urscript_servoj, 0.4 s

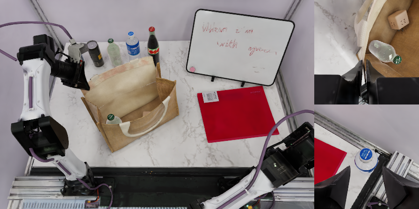R joints -60 21 46 -52 -2 0, 96 -451 238, 48 -76 -44, -84 -54 0, 55. L joints 13 97 103 -82 34 33, 329 301 240, 31 -50 -81, -47 -82 33, 7. Camera -157 -1 970, 48 4 -87, 1 -100 -4
servoj([-1.0431, 0.3715, 0.8111, -0.8996, -0.0265, 0.0051]) # right
rq_move(89) # right
servoj([0.2296, 1.6998, 1.8041, -1.4335, 0.5906, 0.5805]) # left
rq_move(234) # left

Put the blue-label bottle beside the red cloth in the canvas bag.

servoj([-1.0389, 0.4199, 0.6397, -0.6645, -0.0226, 0.0102]) # right
rq_move(91) # right
rq_move(255) # left
